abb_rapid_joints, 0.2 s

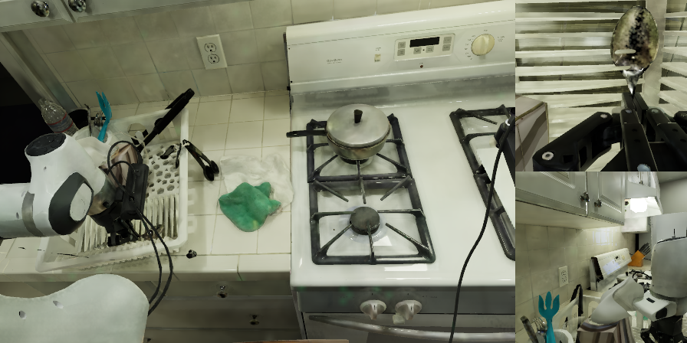R joints -100 -17 132 -153 36 161 -98, 368 165 32, 0 -2 -100, -99 -13 0, 7. Camera -49 -270 772, 62 13 -78, 2 -99 -15
MoveAbsJ [-100.0,-17.1,132.2,-152.5,36.4,161.0,-97.5], vmax, fine, tool0;
g_MoveTo 6.8;

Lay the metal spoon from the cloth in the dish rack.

MoveAbsJ [-99.6,-16.6,132.7,-150.7,36.0,161.1,-97.5], vmax, fine, tool0;
g_MoveTo 0.1;
